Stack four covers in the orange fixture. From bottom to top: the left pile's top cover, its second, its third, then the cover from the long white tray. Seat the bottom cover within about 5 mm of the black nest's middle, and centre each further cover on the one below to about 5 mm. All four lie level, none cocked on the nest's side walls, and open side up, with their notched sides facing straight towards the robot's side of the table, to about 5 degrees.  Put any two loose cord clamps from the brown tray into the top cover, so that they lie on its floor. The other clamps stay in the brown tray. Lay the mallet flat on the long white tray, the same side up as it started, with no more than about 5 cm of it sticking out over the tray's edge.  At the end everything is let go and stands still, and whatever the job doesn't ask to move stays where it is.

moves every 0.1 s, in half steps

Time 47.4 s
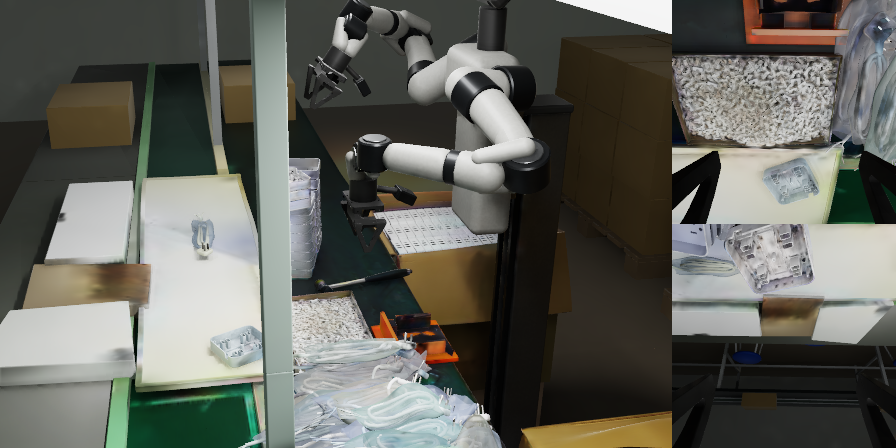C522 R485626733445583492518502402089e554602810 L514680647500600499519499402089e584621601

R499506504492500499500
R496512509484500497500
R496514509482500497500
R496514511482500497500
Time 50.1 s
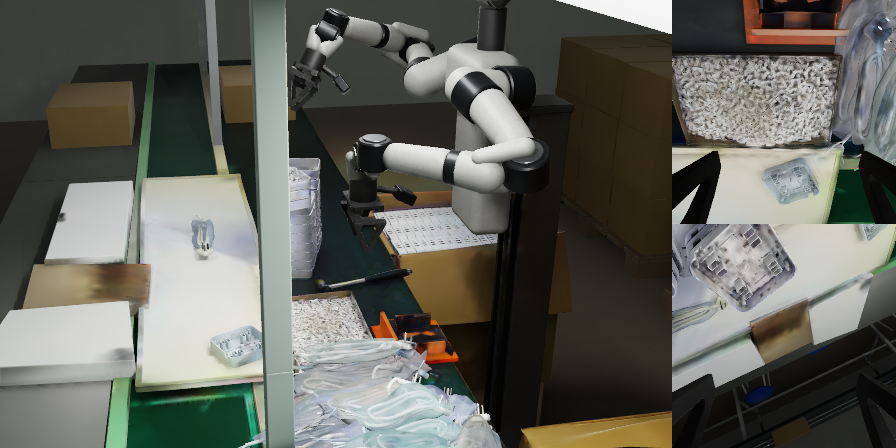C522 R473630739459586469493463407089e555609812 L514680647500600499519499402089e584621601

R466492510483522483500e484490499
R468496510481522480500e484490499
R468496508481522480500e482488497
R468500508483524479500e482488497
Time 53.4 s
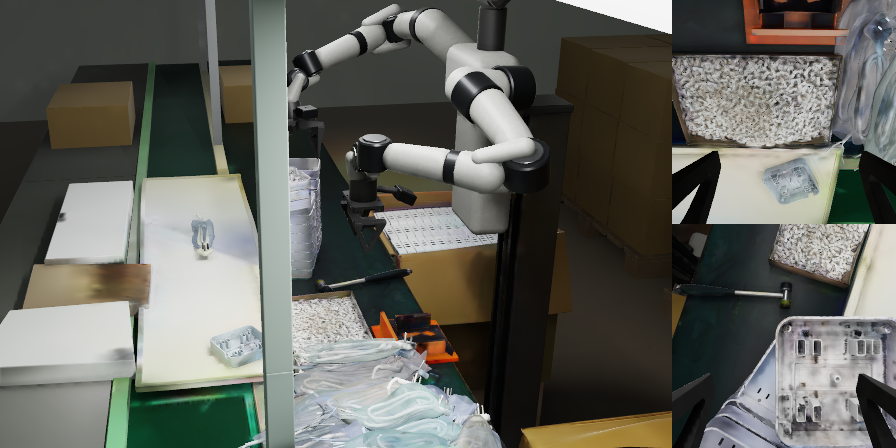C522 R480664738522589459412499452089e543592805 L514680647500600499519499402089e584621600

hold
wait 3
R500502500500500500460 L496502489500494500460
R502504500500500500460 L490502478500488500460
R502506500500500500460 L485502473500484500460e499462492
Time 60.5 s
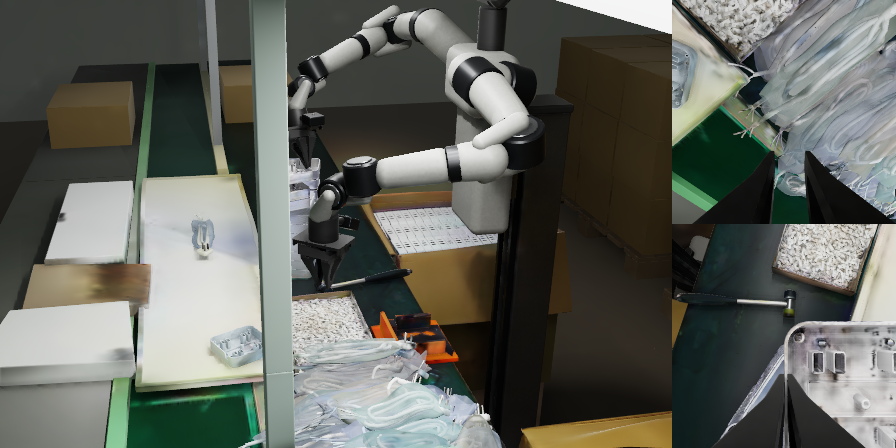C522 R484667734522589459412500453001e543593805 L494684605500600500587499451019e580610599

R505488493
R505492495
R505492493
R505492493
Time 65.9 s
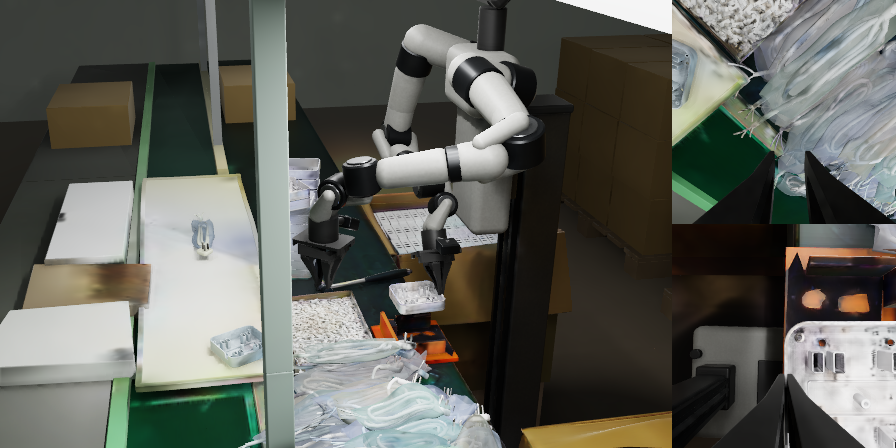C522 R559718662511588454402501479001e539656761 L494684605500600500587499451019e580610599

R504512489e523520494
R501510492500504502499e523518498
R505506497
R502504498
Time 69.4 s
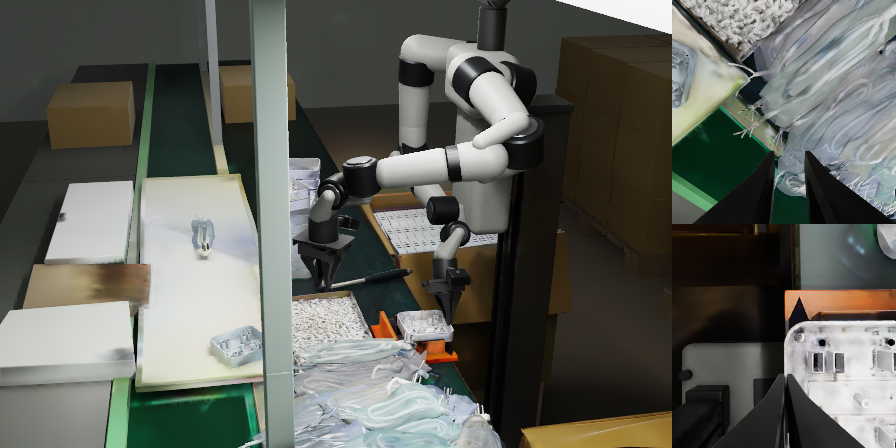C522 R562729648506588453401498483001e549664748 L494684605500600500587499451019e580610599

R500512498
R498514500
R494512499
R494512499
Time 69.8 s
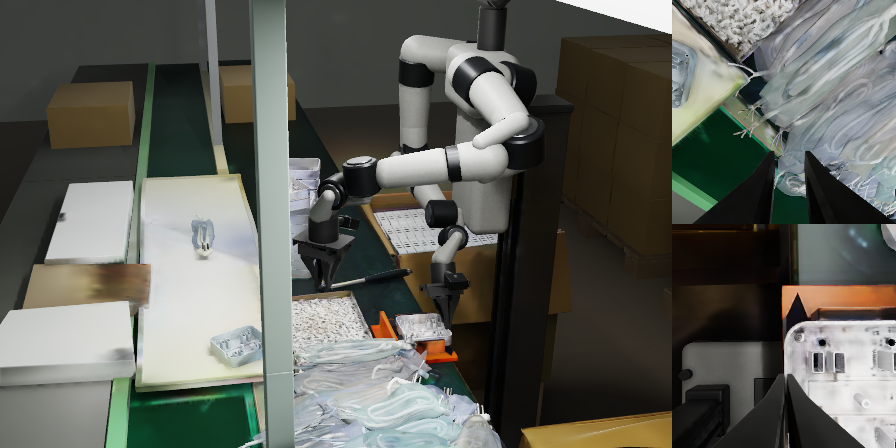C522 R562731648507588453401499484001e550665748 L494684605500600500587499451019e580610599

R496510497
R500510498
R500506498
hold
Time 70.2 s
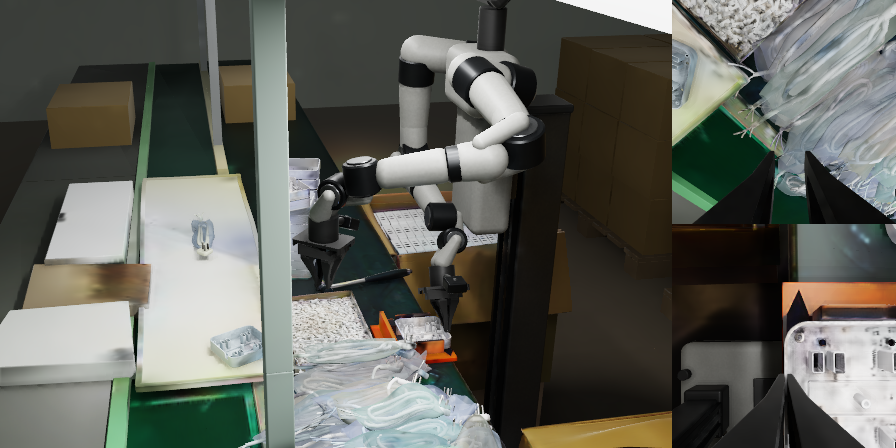C522 R561733648507588453401499483001e550665747 L494684605500600500587499451019e580610599

hold
hold
R500500500500500498519
R500500500500500500519
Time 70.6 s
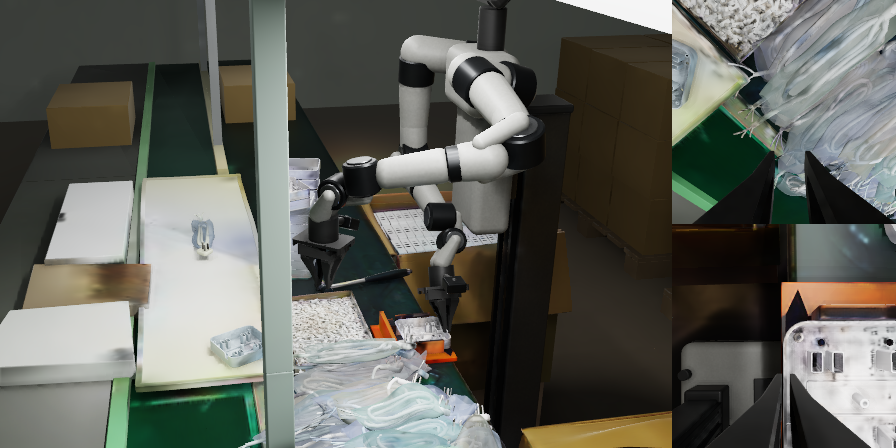C522 R561733648507588453401500484011e550665747 L494684605500600500587499451019e580610599

R500500500500500500514
R506500501
R506500501
R504500501
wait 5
R500480500
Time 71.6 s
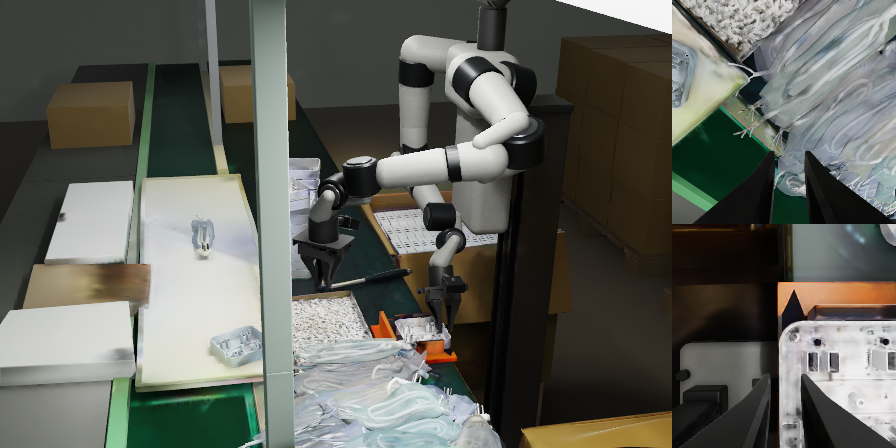C522 R560733648507588453401499484018e549664748 L494684605500600500587499451019e580610599

R498460502
R475444516500496500500
R451444536502494502500
R427448558505494505500
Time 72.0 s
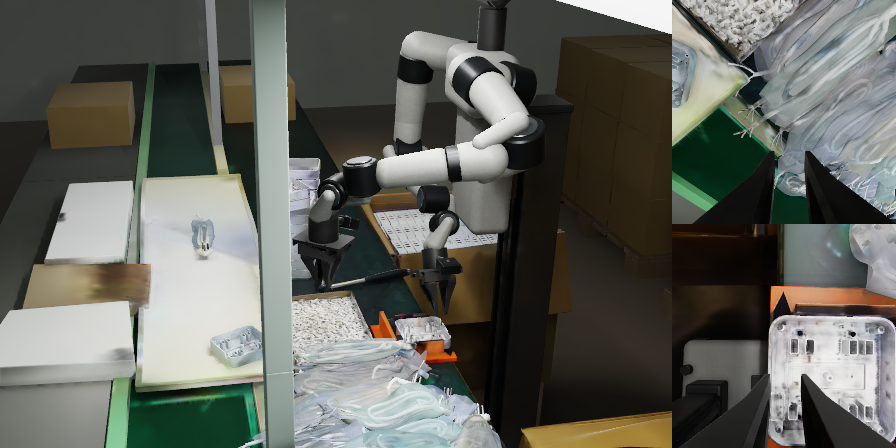C522 R556722651509588453402500480018e543661752 L494684605500600500587499451019e580610599

R419444565506494503500
R411438563506494503500
R411436565506494503500
R413438564506494503500
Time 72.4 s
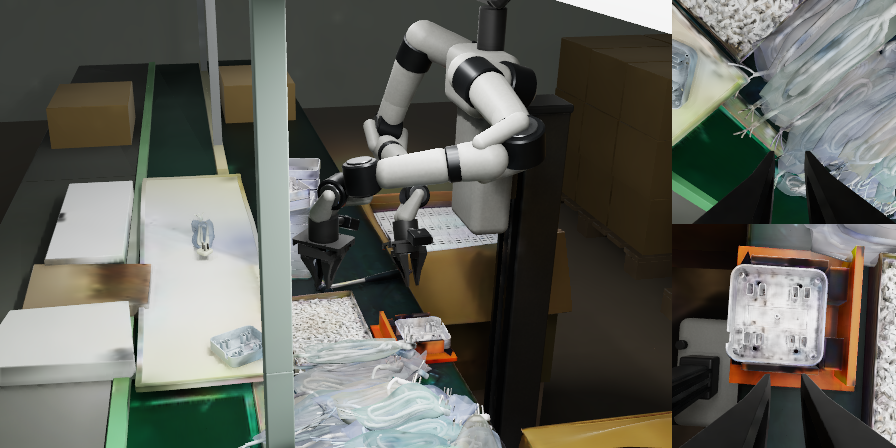C522 R541710663511589456403500476018e532648763 L494684605500600500587499451019e580610599

R415438566506494503500
R413436564503494505500
R416432562503492505500
R415434564504492503500
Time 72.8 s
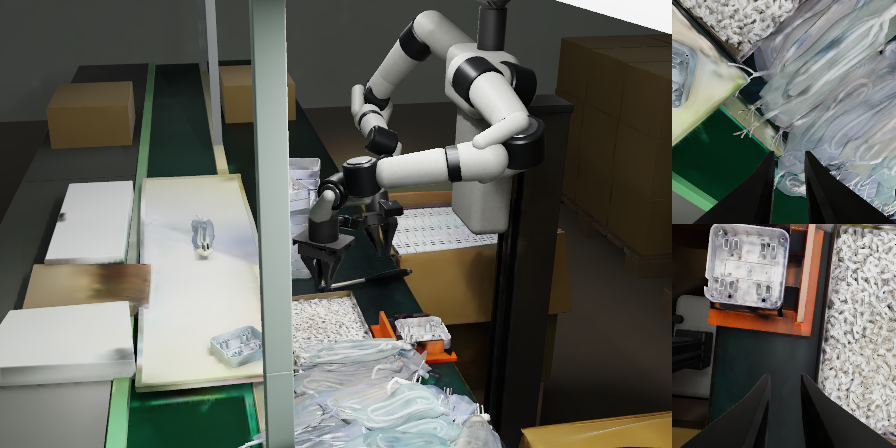C522 R525698675513591460404500470018e524631774 L494684605500600500587499451019e580610599

R414432562503494505500
R415432564503494505500
R420432563504494503500
R415434564504494503500
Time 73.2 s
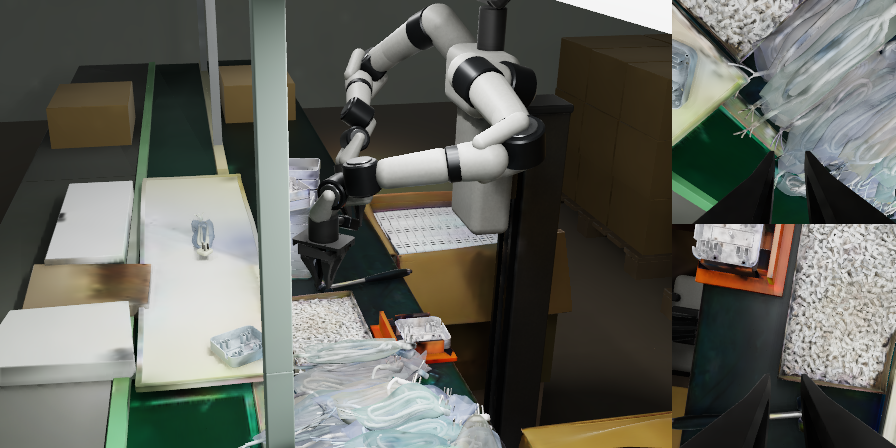C522 R509685687514591462406500466018e523613784 L494684605500600500587499451019e580610599

R415436564503494505500
R425452558504496503500
R432468553504498503500
R439474548504496503500
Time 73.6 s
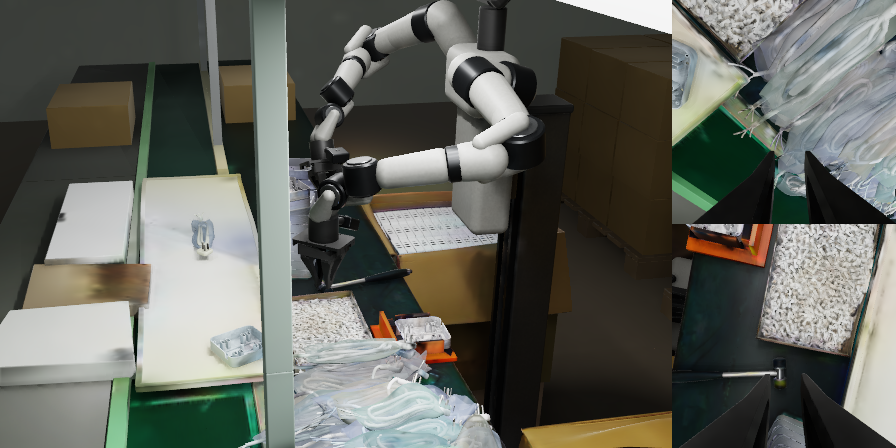C522 R496676697515592464408500461018e526602790 L494684605500600500587499451019e580610599

R462484532
R456484533
R447484537502496502500
R430484548
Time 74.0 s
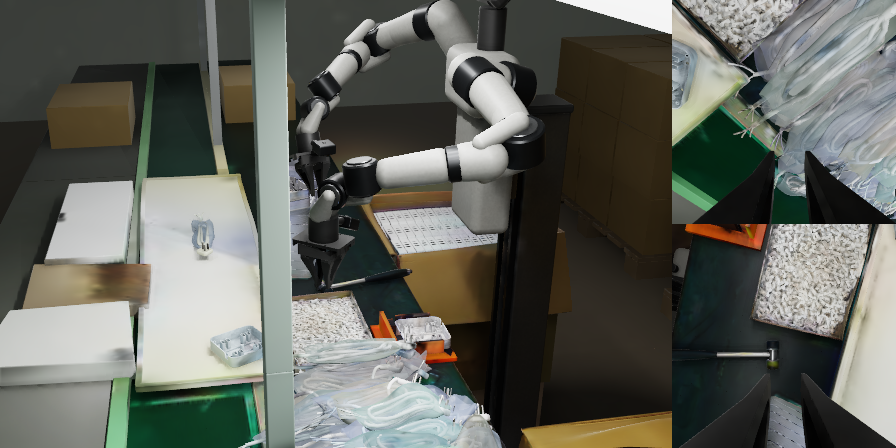C522 R488673704516592465409501459018e528599791 L494684605500600500587499451019e580610599

R453488534
R459494533502498502500
R448494539502494502500
R430494550504496503500
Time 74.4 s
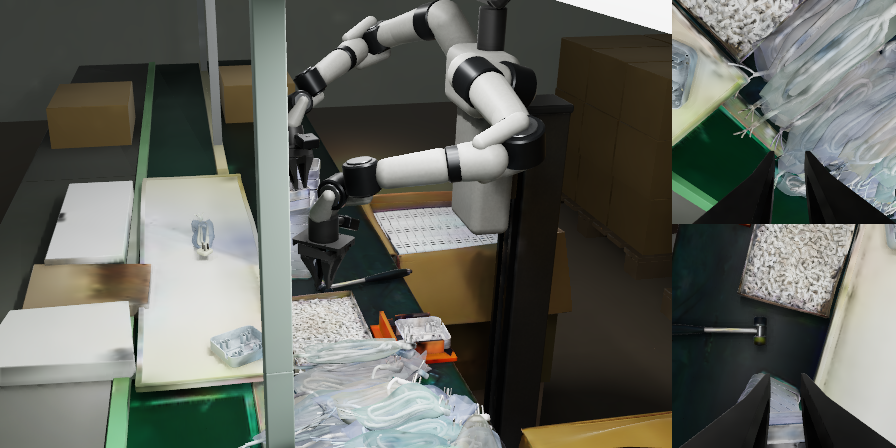C522 R478671711516593466410500457018e528598792 L494684605500600500587500451019e580610599

R456496533
R460498529502498502500
R456498533
R444498541502498502500
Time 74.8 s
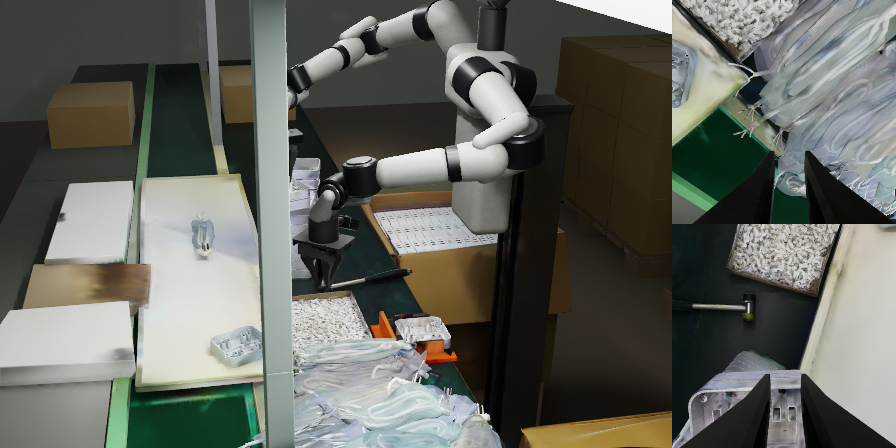C522 R470671716516593467411499455018e527598792 L494684605500600500587500451019e580610599

R456500533
R468506523502498500500
R477508514
R481510513
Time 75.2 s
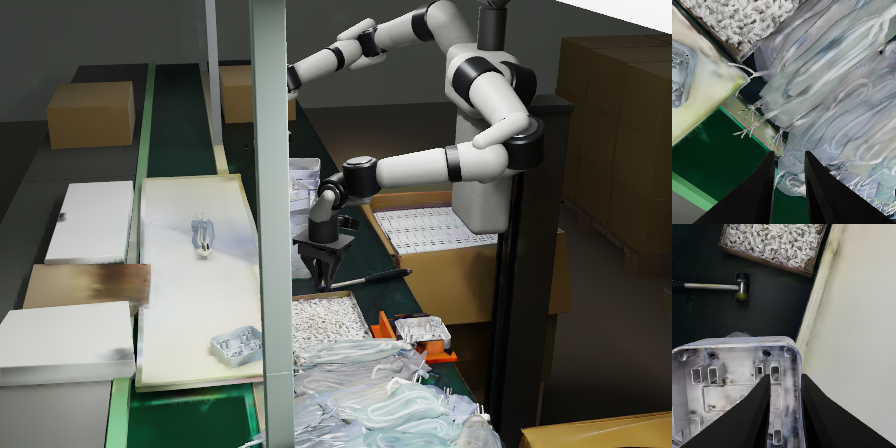C522 R463671723516594469411500454018e526599791 L494684605500600500587500451019e580610599

R482508509500498502500
R484506507
R486504508
R486504508
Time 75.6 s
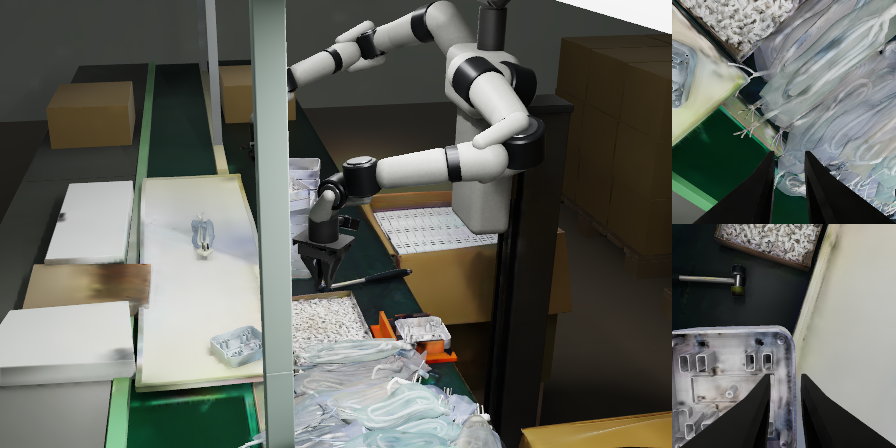C522 R460673725516594469411499453018e525601790 L494684605500600500587500451019e580610599

R484506507502498500500
R487504506
R491500503
R496498501
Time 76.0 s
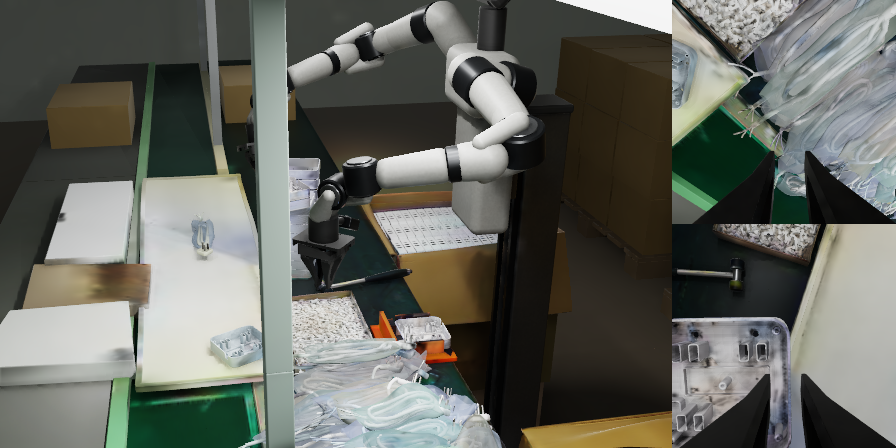C522 R459674726516594470412500453018e525602789 L494684605500600500587500451019e580610599

hold
hold
R493518503
R491536506500496502500
R495542505
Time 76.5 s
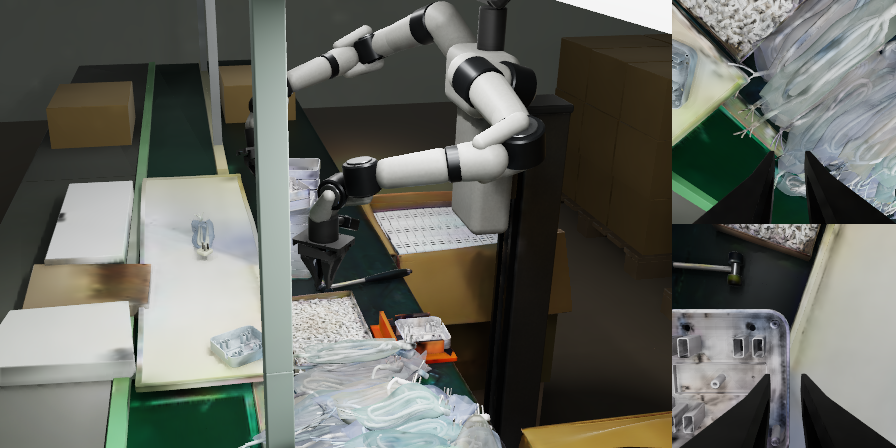C522 R458678727517594470413501451018e524604789 L494684605500600500587500451019e580610599

R498534500
R495514495
R493502495
R492498497498502502481
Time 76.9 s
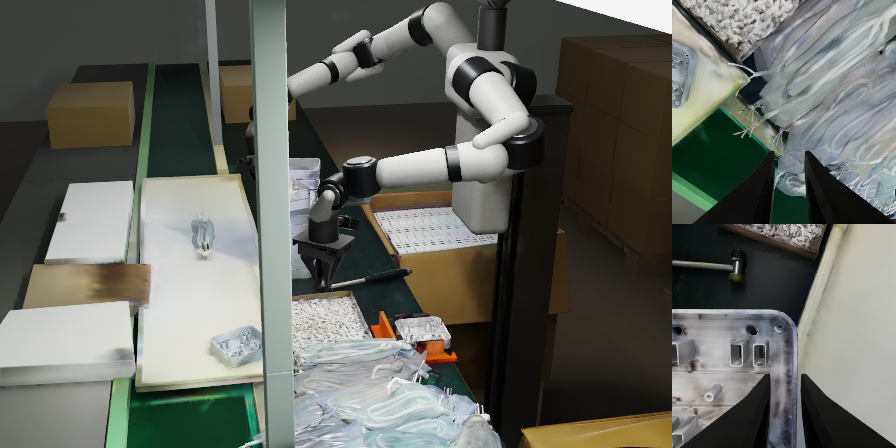C522 R459682727518594470413501451013e524606788 L494684605500600500587500451019e580610599

R492498497499502504481
R496498497500500502493
R500500500
hold
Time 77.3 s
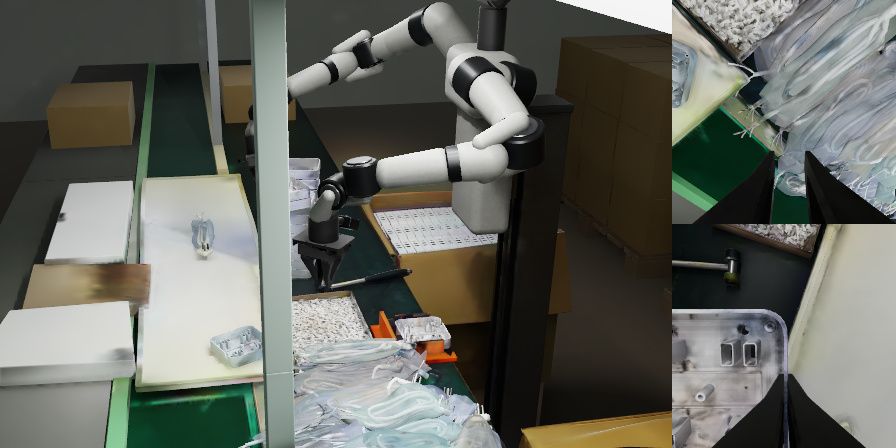C522 R458681727517594470413500451002e524606788 L494684605500600500587500451019e580610599

hold
R502488498
R500476500
R511454484
R529440465
R523456472
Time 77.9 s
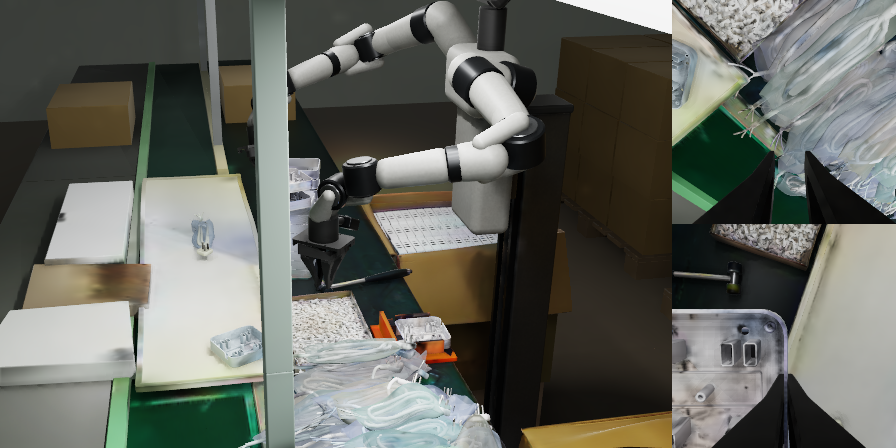C522 R460673722515594470413498450002e524602789 L494684605500600500587500451019e580610599

R510484492
R505502507
R505504507
R505504505
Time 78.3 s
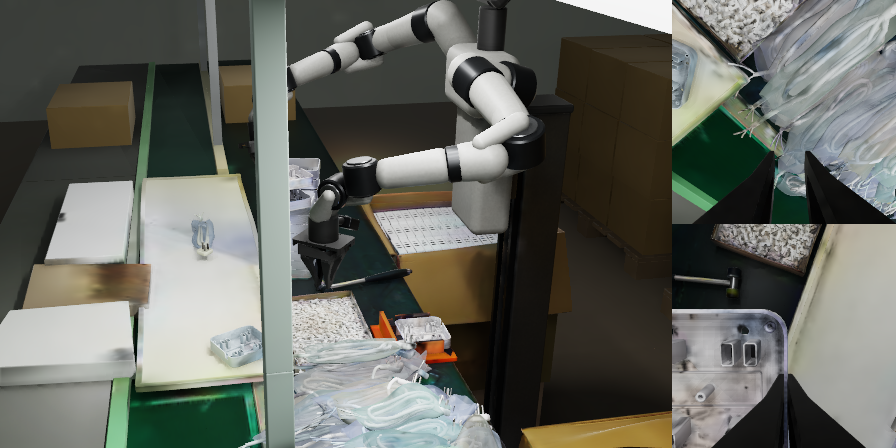C522 R460671721515594470413498450002e524601789 L494684605500600500587500451019e580610599

R505502505
R504502503
hold
hold
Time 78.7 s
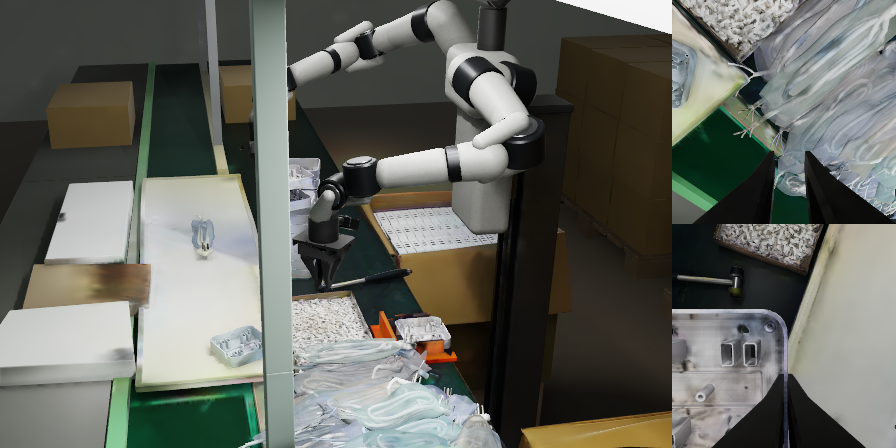C522 R460672722516594470413499450002e525601789 L494684605500600500587500451019e580610599

hold
R522504480500506500499
R544508459500510500499
R555506443498508502499
R545506443497508504499
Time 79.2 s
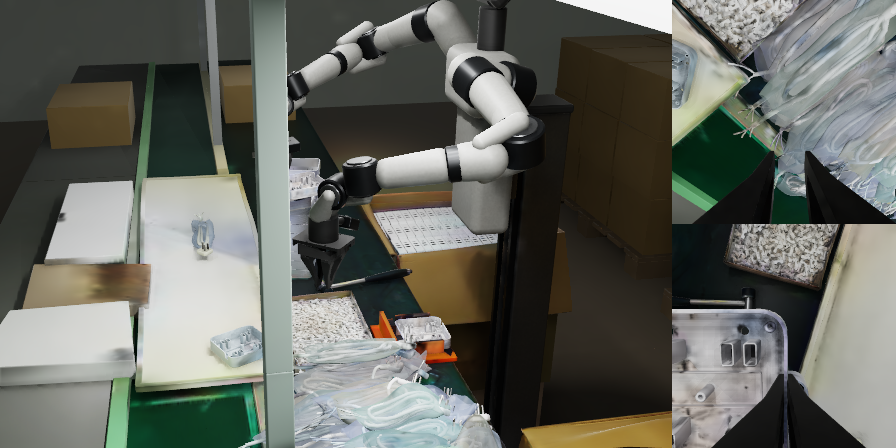C522 R470675716516594470410502457002e525601790 L494684605500600500587500451019e580610599

R540510446497510506499
R544518449497508504499
R548520446497506504499
R546524445497506504499
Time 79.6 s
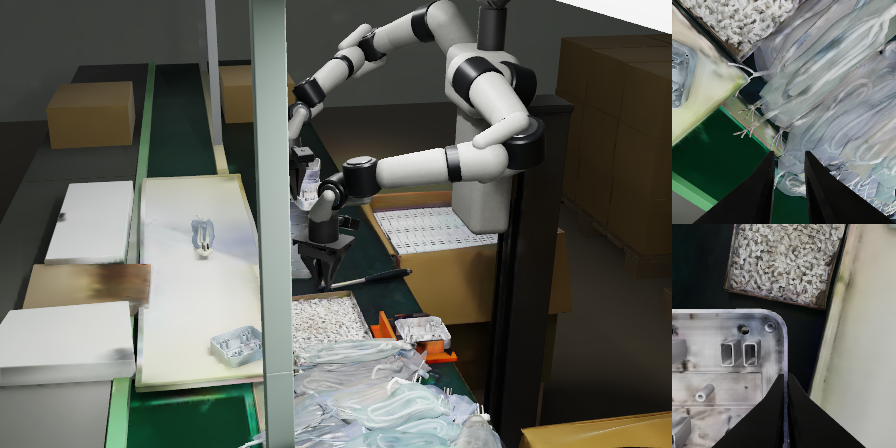C522 R479679707513594469407500463002e525602788 L494684605500600500587500451019e580610599

R549526444498506502498
R548528446
R547526443498504502499
R546528445498506502499
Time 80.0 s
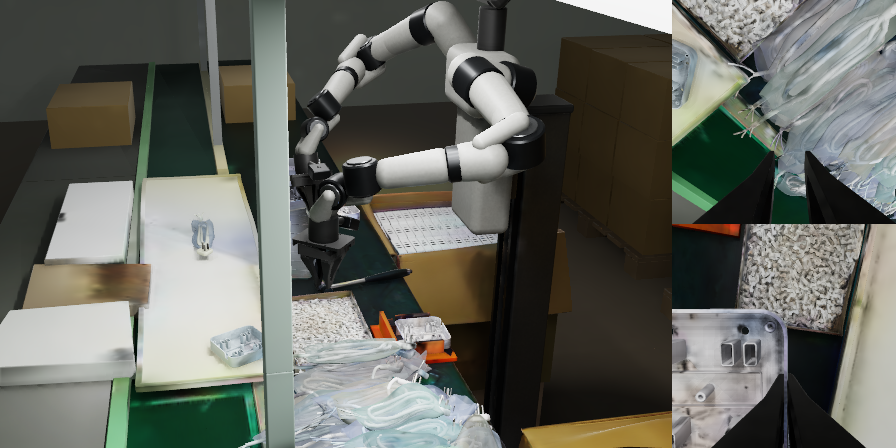C522 R488686698512594469406501467002e523608785 L494684605500600500587500451019e580610599

R547528443497504504498
R548530446497504504498
R546530445
R546530445496504501499
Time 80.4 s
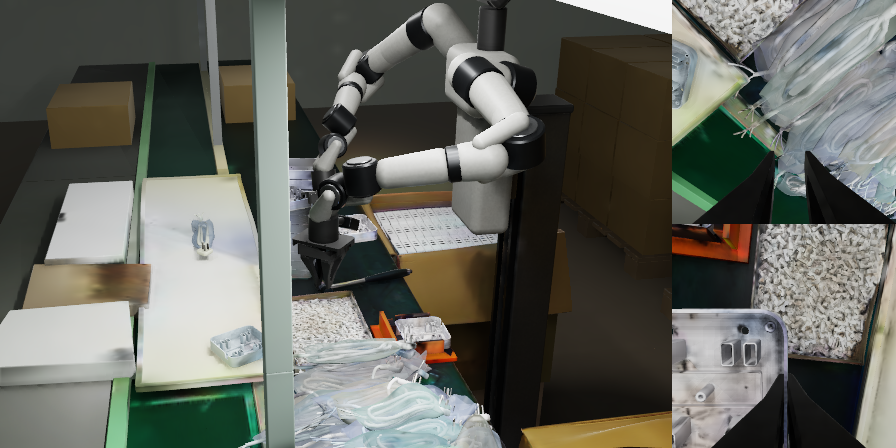C522 R498693689511594468404501471002e521616779 L494684605500600500587500451019e580610599

R546532445
R546532447498504502499
R546534447
R542534447497504504498
